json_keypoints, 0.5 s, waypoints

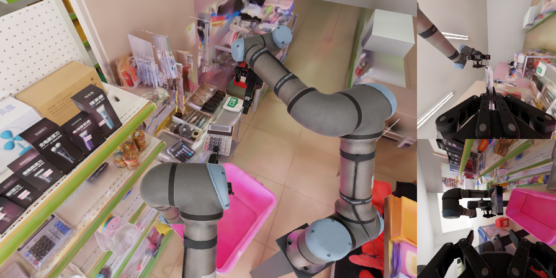R 518 -289 571, -60 64 -48, 33 -34 -88, 88. L 459 -134 463, 76 -57 32, 22 -23 -95, 10. Camera 16 107 1186, 56 -26 -79, -42 -91 0
{"right": {"points": [590.3, -365.9, 627.7, 500.4, -270.4, 618.0, 536.4, -306.7, 523.4]}, "left": {"points": [368.0, -65.5, 424.9, 462.4, -137.1, 449.1, 455.7, -130.1, 477.3]}}

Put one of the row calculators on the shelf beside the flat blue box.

{"right": {"points": [590.1, -365.8, 627.5, 500.2, -270.4, 617.5, 536.2, -306.7, 523.3]}, "left": {"points": [439.4, 84.9, 447.7, 559.6, 90.1, 442.9, 558.6, 92.8, 462.7]}}
